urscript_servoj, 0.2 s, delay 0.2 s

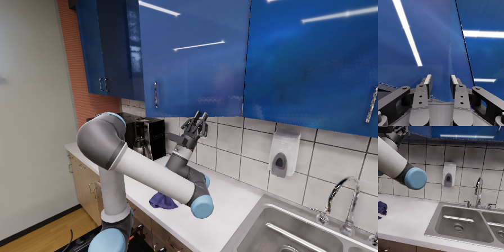R joints -221 -89 124 -271 -67 31, 429 -69 580, 64 -4 76, -5 -100 -1, 30. Camera -179 -533 751, 72 64 -27, 66 -75 0
servoj([-3.8600, -1.5597, 2.1706, -4.7320, -1.1626, 0.5413])
rq_move(165)

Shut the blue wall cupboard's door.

servoj([-3.7399, -1.5088, 2.1228, -4.7107, -1.2251, 0.4438])
rq_move(166)
